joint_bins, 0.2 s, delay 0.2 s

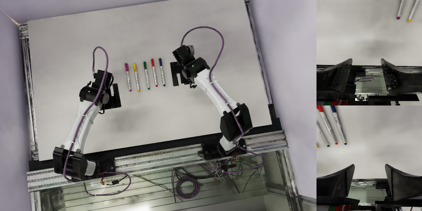R joints 22 103 85 -61 6 22, 323 -178 120, 23 -2 -97, -1 -100 2, 84. L joints -23 93 76 -64 -5 -24, 266 189 128, 18 1 -98, 1 -100 0, 83. Camera 15 5 1390, 17 -3 -99, -16 -99 0

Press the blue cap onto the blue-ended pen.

128 128 129 128 129 129 255 128 128 128 128 128 128 254
